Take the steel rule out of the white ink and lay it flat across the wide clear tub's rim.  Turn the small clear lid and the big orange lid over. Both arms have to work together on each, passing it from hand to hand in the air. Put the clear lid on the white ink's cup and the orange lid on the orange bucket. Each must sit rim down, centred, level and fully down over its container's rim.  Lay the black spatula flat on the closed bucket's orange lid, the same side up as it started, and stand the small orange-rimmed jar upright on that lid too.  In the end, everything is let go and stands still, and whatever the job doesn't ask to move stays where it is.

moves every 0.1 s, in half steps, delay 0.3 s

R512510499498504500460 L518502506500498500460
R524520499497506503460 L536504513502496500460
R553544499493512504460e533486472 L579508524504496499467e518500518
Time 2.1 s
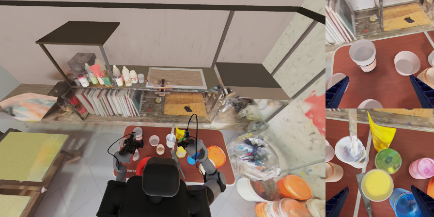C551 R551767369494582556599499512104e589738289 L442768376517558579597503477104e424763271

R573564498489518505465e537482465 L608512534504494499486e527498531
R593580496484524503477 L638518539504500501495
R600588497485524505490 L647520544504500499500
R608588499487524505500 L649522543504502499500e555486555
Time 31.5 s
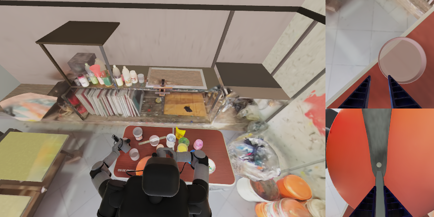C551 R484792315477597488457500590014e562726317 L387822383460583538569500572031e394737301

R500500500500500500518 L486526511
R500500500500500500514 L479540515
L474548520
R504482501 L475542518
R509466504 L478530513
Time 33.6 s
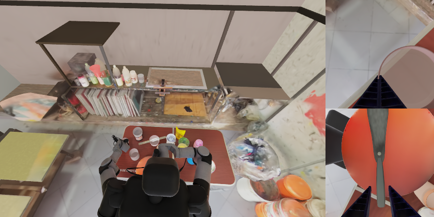C551 R488777317476596488457500590030e566716320 L381835389460583539569500572003e404739307

R506464536484526528500 L541416491499496467499
R505460542481532533500 L568406481498492455499
R509456549481534535500 L587402477499494451499
R509452549479534535500 L596406471498496451499
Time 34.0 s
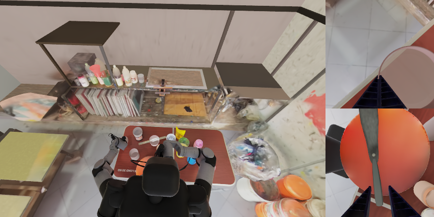C551 R488772321461591484468503595030e574716316 L384822387470588536566492575003e394734303

R509452551479536535540 L599408468496496452499
R509454551480536537540 L600408470496496452499
R511454551480536537540 L600412470496496452499
R511454551477536536540 L600414470496496452499
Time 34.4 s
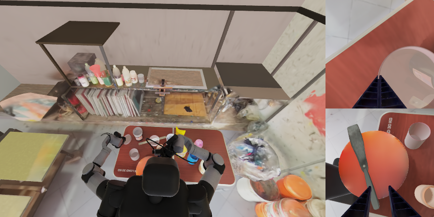C551 R489761331435575485491512599044e586719308 L404803381502594533555471578003e384728296

R511452551477536536528 L600412470495498450499
R512454553479536535512 L600412470493498450499
R511454551480536537500 L600412472493496448499
R511454551478536538500 L602412471492498446499
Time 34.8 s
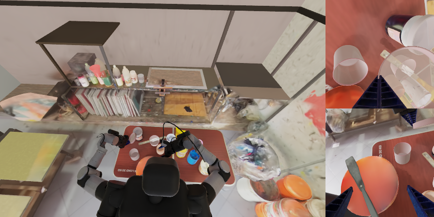C551 R490751341415552494510527596101e592724299 L425784374535589530539457581003e381727292

R511456549477534536500 L598412472490498445499
R511454549479534535500 L599410474490498445499
R509460543483530532500 L599408474490498445499
R508464535484526528500 L599406474488498443499
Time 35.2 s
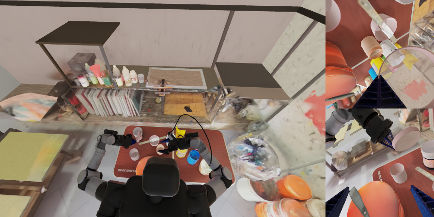C551 R492740351405528511524546585102e595729291 L447766368567570526519451585003e382731290

R506472527487522523500 L595408475488498443499
R505478521490516519500 L593410475488498445499
R503486514492510512500 L581426478488498456499
R502490510495508507500 L568438481490498465499
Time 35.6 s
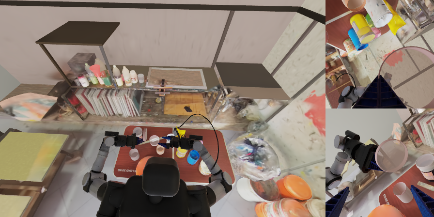C551 R494732359405510528528561574102e595734286 L467746363589540522497456590003e388739288

R501498504 L546460484495500477499
Re493510497 L530476487497502486499
L513490495499500494499
L507494496
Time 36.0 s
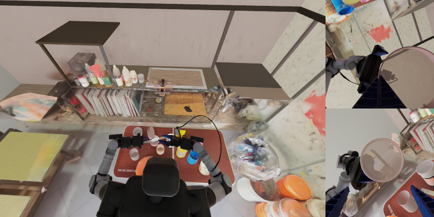C551 R494730362406505534529566570102e594736284 L481733359596517522485464592003e394746286

hold
hold
hold
hold
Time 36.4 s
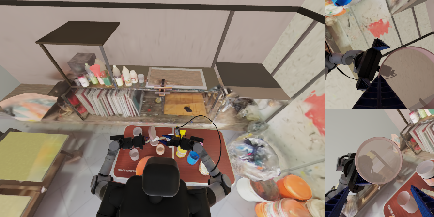C551 R494730362406505534529566570102e593737284 L482732359596514522484465592002e395747286

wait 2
R486502503
R475502508500500502500
R457500511501500504500
R449500517501502504500
R452500515
R464500512
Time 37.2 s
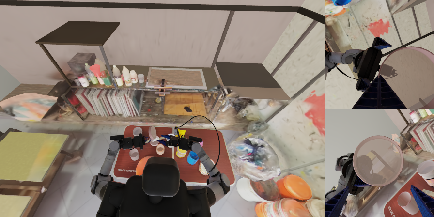C551 R490731363406504534528566570102e591738286 L482732359597514522484465592002e395747286

R474498510
R477498509
R487498505
R496498501
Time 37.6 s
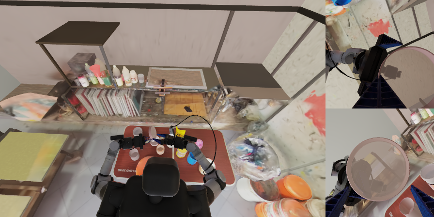C551 R482731366406503534528566570102e587739290 L482732359597514522484465592002e395747286

R498498500500500502494
R498498500500500502494
R500498502500500500488
R500498502500500500488
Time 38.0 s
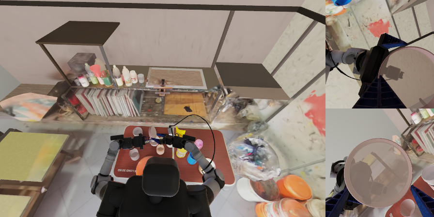C551 R480731366406503534528566570101e586739292 L482732359597514522484465592002e395747286

R500498502500500500488
R500500502500500500494
R500500502500500500494
R500500502500502500494 L498500500500500500525
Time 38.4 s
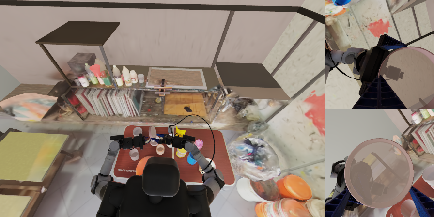C551 R480731366406503534527566570096e586739292 L482732359597514522484465592002e395747286

R500500502500502500504 L498500500500500500525
L483502498500500500517
L467504497
L434512496
